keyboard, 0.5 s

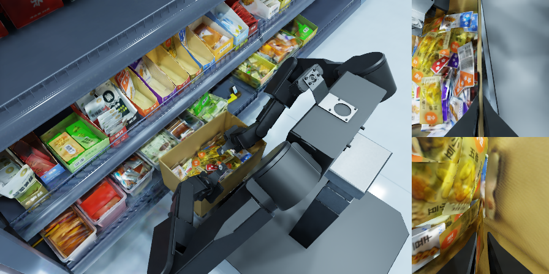R 95 1165 775, -37 79 49, -53 -61 59, 13. L 43 1085 514, 44 79 42, 66 3 -75, 5. Camera 1455, 0 83 56, 100 0 0

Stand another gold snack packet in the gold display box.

R> x9 L> x5
